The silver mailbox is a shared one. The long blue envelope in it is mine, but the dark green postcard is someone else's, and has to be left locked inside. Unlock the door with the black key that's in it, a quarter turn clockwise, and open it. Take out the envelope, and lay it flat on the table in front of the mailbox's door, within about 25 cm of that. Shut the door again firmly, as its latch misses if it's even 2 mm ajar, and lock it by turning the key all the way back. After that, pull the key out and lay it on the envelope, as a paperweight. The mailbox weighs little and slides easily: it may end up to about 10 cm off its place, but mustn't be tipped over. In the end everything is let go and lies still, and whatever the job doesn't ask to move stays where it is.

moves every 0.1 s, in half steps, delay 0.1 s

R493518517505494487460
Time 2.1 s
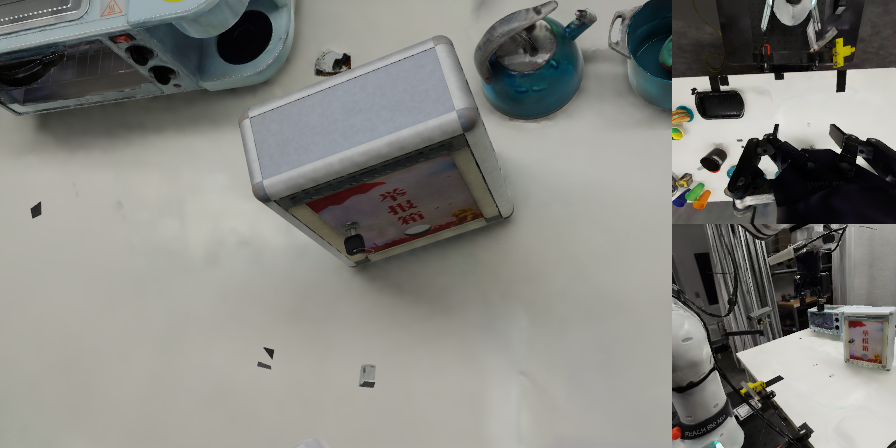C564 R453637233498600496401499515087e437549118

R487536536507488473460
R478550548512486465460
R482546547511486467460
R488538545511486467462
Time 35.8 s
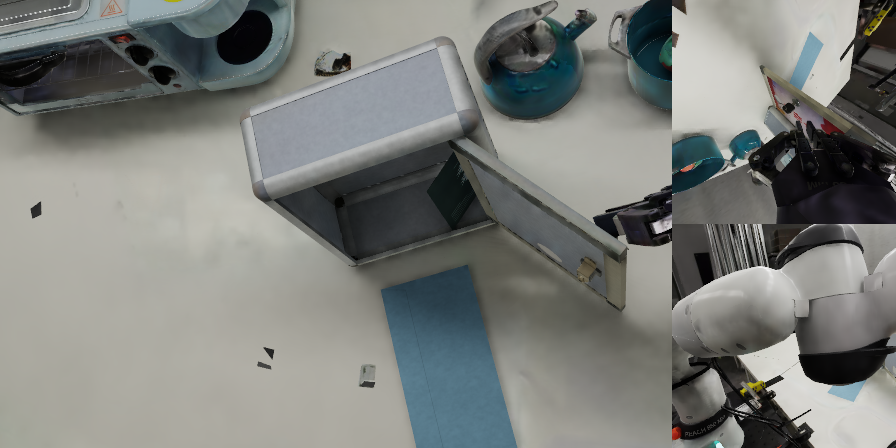C564 R500680302422562508443434451015e508619187

R444498456501504522500
R437502466499504523500
R431504473499504526500
R432504480496506525500
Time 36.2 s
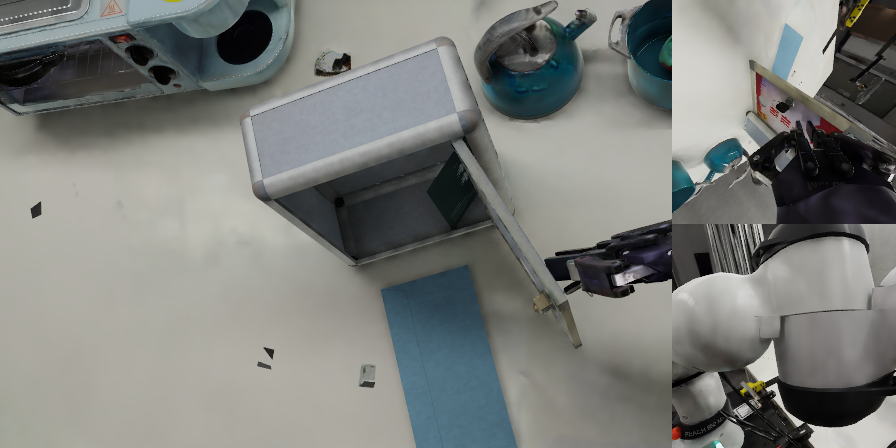C564 R486680292412546510455424453015e515620174

R432504487493506525500
R434504498493506522500
R435512509489508523500
R438516517485512523500e497506512
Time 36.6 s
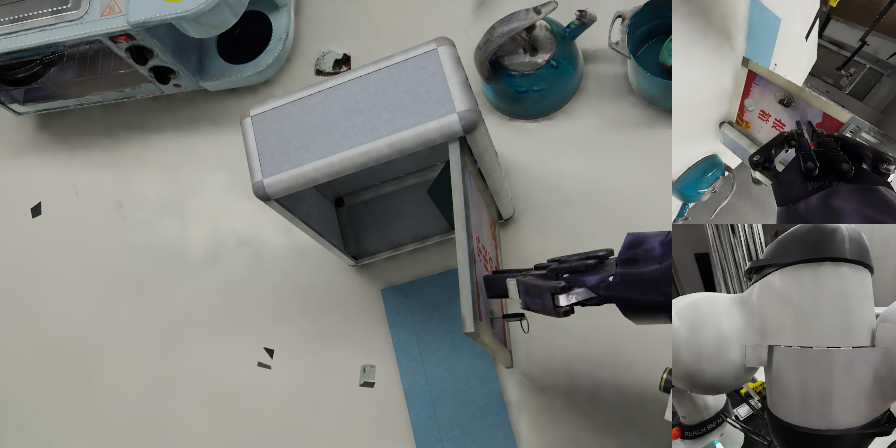C564 R472680291405530512468415459015e517624171

R450516516488508518500e493496517
R453518526484510516528
R456518534477514519528
R452528539473518521526
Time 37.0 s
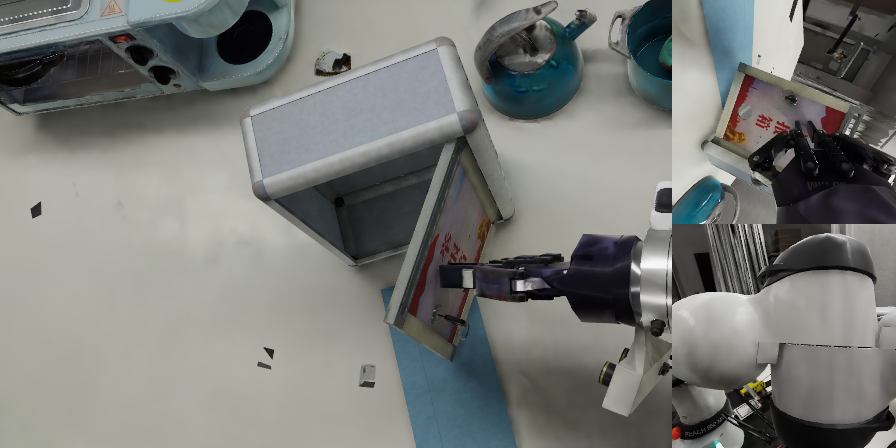C564 R463682295403519516477407471022e516626173

R452528539472518520517e488508528
R461518535473518517508e490488524
R465516530473518514500
R477512516483512507500
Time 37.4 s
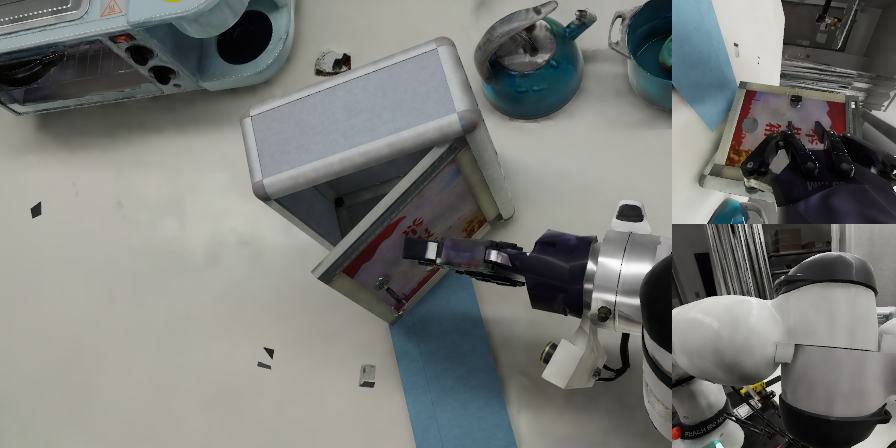C564 R453687304404508527490401495044e514629177

R482514513486512508500
R487508517483514510500
R480512520483514510500e494486512
R485512510491508504500e493480515
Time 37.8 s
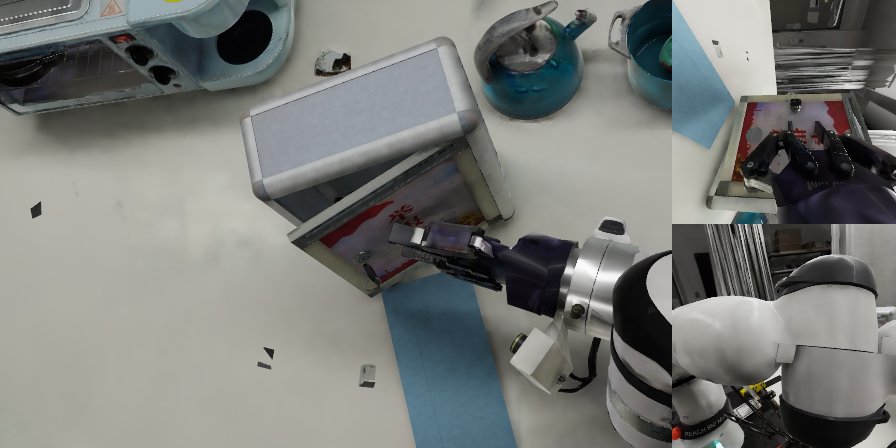C564 R449689307406504535498400507044e514629178

R493508510494506502500
R495506511492506503500
R490512510491508504500
R490510510491508504500
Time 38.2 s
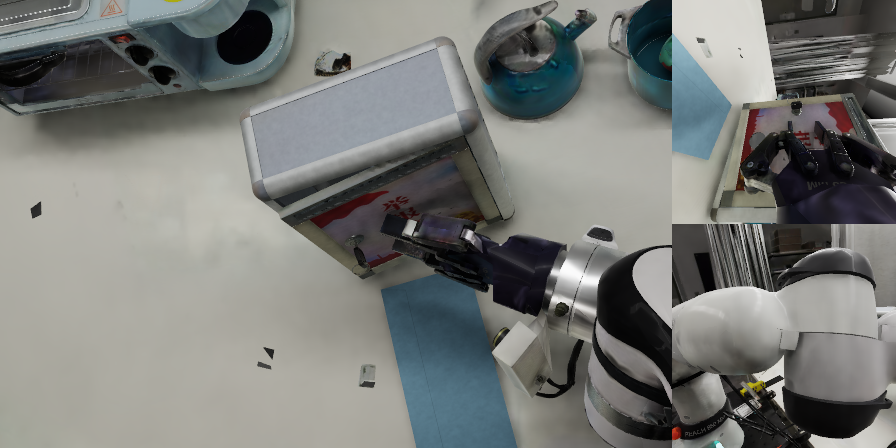C564 R448690309408504539501401512044e513627180

R491506511491508504500e495486511
R491506511491508504500e494484512
R495508506494504502500
R497506502
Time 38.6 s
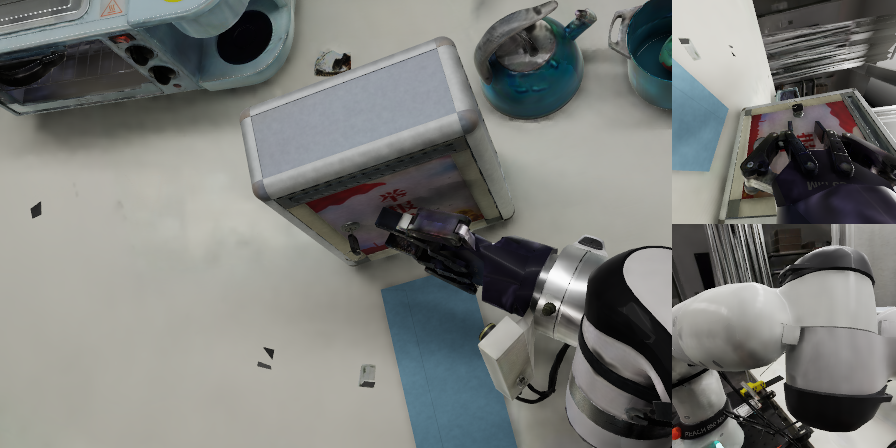C564 R446690311410503543505402517044e512626181

R503504500
hold
hold
hold
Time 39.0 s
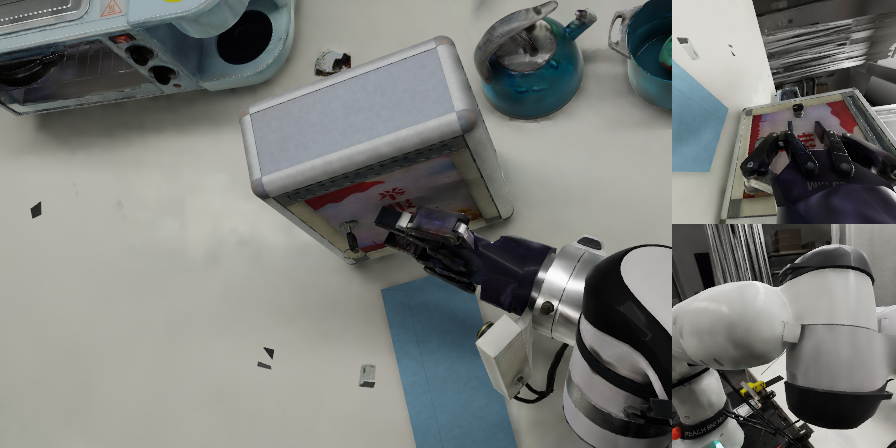C564 R446691311410503543505402517044e512626181

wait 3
R490500485508490497500
R477500472515480497500
R471502474518474497500
R471504484518476497500
R468504496516480498500e475506540
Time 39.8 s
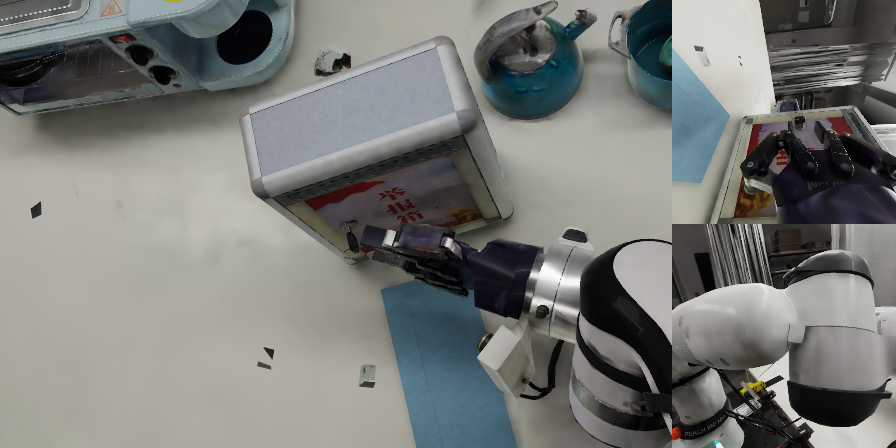C564 R442691306405501530502400508044e511627184

R467502502513482498500e473500541
R482500503506490498460
R497498502502496499460
R508500497500502500460
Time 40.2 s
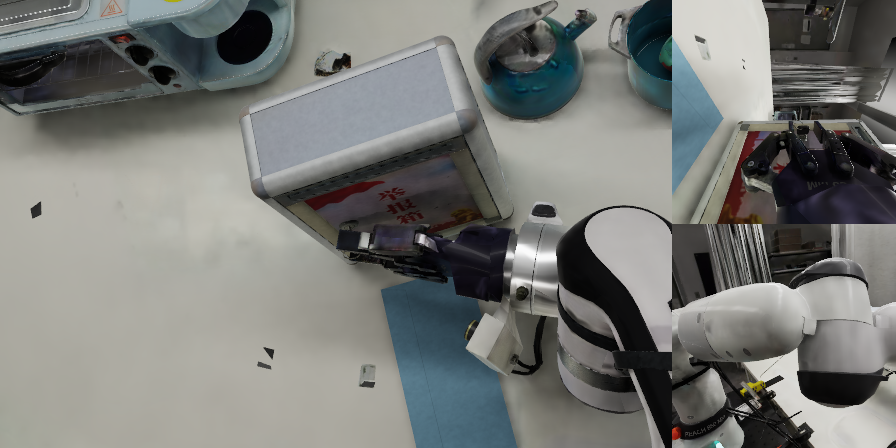C564 R436691306402500520500400501032e507629190

R504500495500500500468
R497500500500500500477
R497500500500500500479
R497500500500500500479
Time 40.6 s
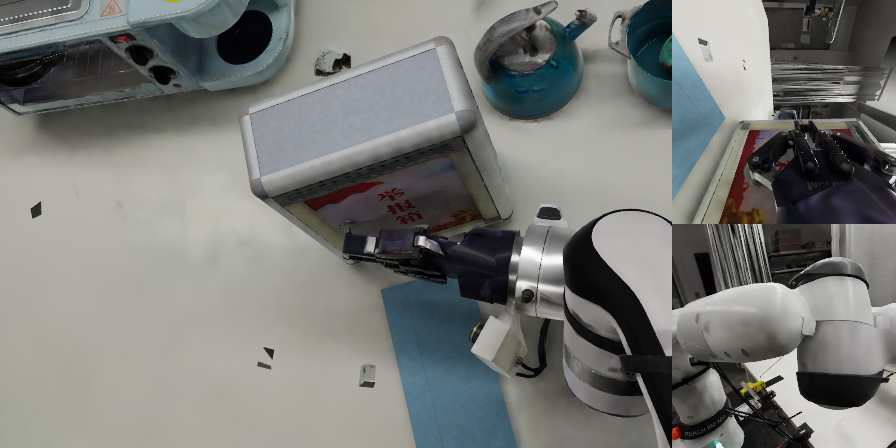C564 R437691306402500521500400501021e507628189

R500500500500500500479
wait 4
R498500501503502483490
R500502503508502467490
R499502506507502455490
R499502506505504459490
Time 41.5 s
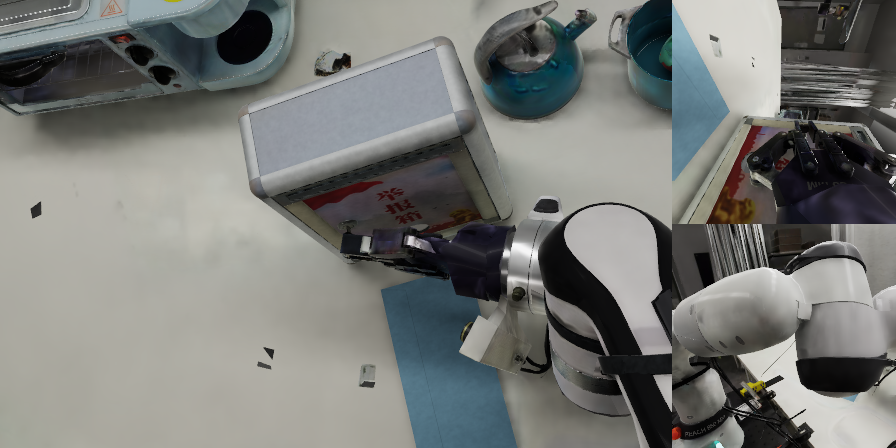C564 R437691306404518522481402496021e507619189

R499504506508504463490
R502504503507504461490
R503504505507504461490
R502504506505504459490
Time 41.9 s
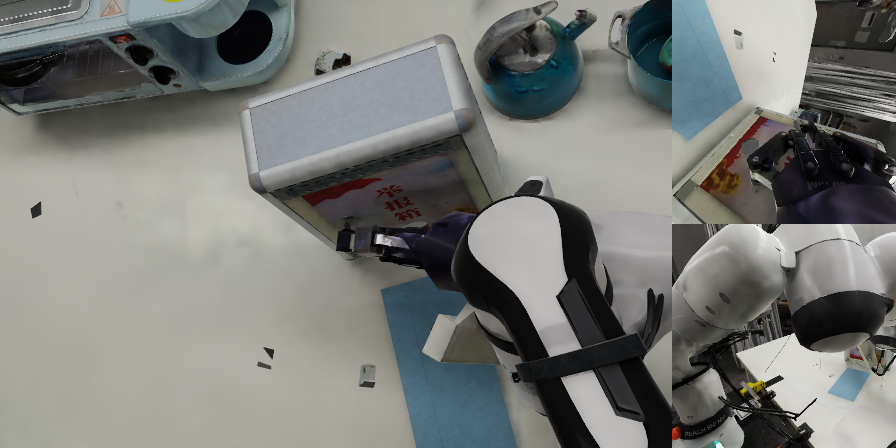C564 R436692308413542525455411492021e503604189

R503504505507502461490e459424507
R504504502505502459490
R504506502505502459490
R504506502505502459490
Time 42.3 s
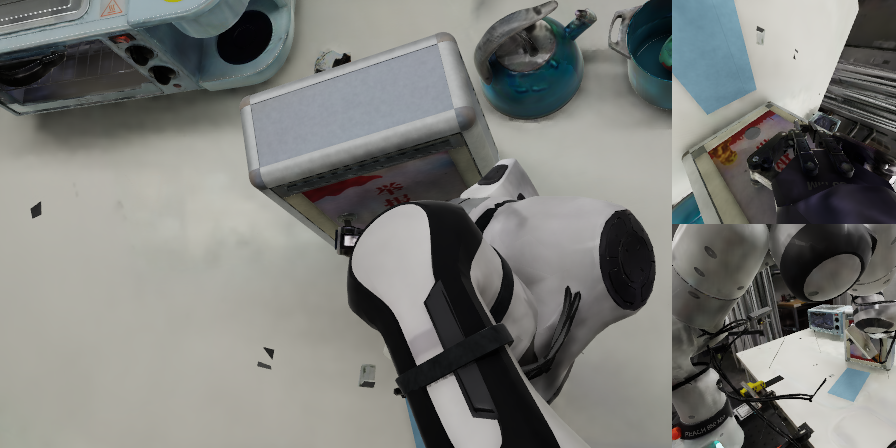C564 R437692308428564529431428488021e494589190

R506506501507502461490
R507506500507502461490
R507506500507502458490
R507506500504502458490
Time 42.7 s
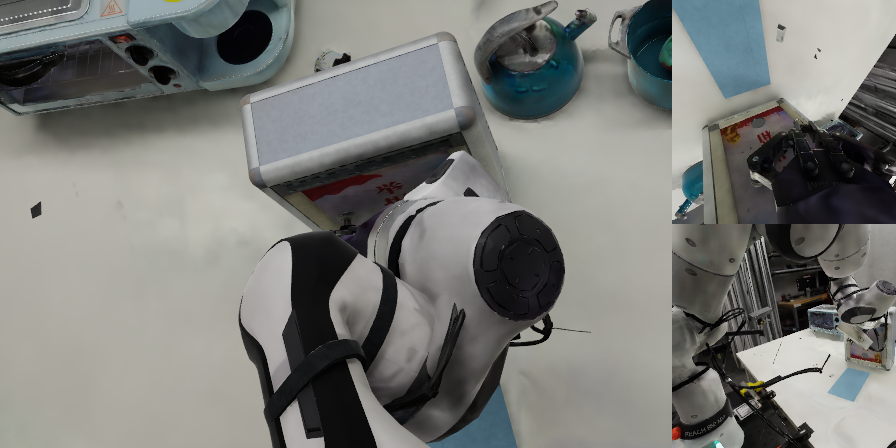C564 R437692308446577532416448485021e484579192

R510506500505502459490
R510506500505502459490
R510506500505502459490
R510506500507502458490
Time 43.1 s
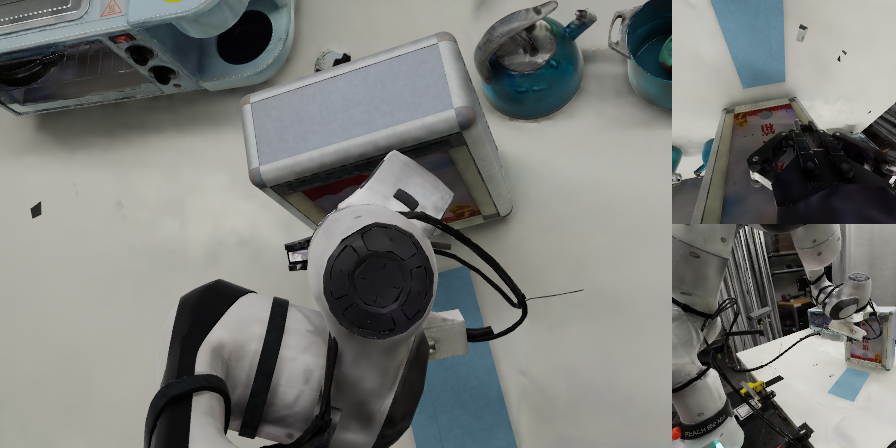C564 R437692309473589537404478483021e464569194

R510506500507502458490
R512506499507502458490
R511504495502504479490
R511504487
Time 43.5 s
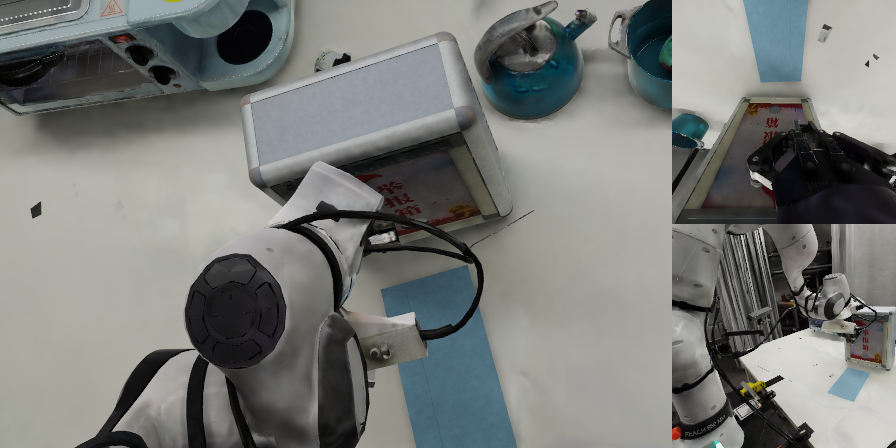C564 R437693308496591541401503483021e449564194

R517504473
R517502461
R509502454
R508500460
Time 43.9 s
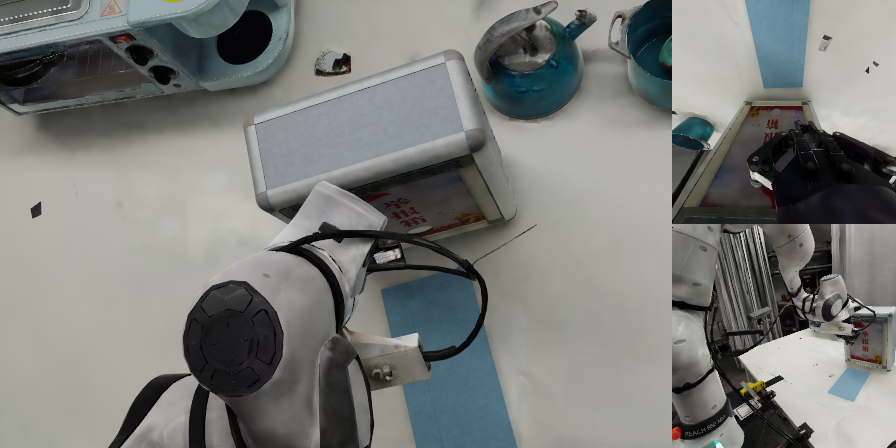C564 R439693302495591540401502483021e448563192

R508498470
R507496483
R505496487
R503496488
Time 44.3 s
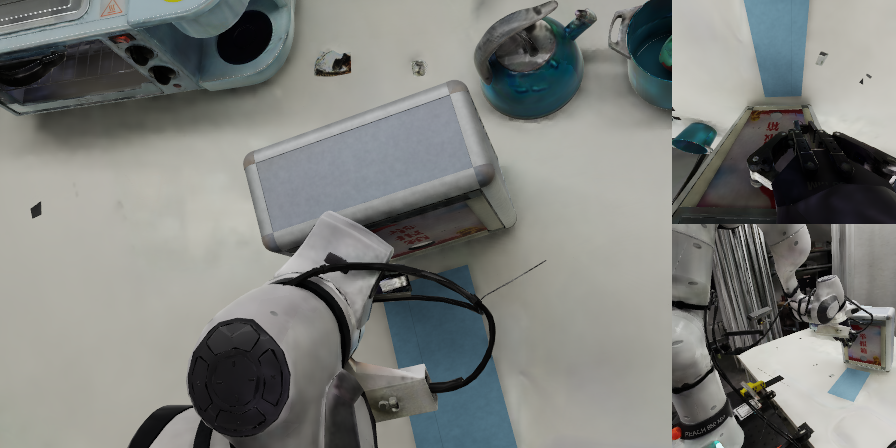C564 R440694298495591540401502483021e448561190

R506496484
R506496484
R507494485
R506494488
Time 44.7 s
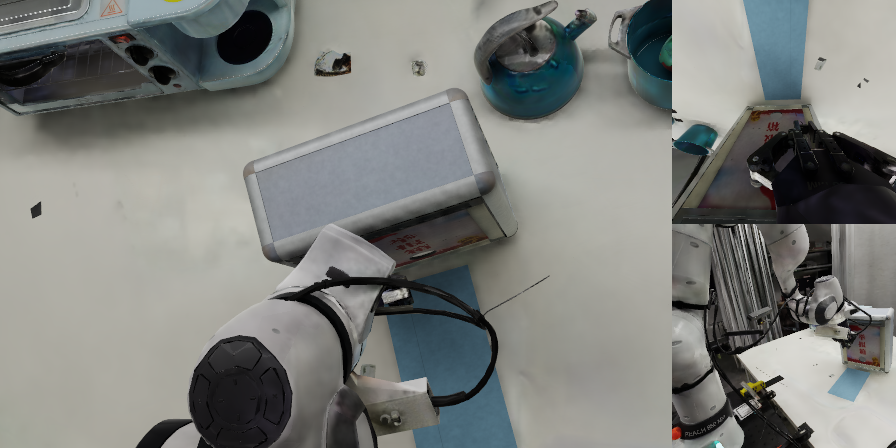C564 R440694295495591540401502483021e448560188

R505494494
R503496498
R503496500
R504498499
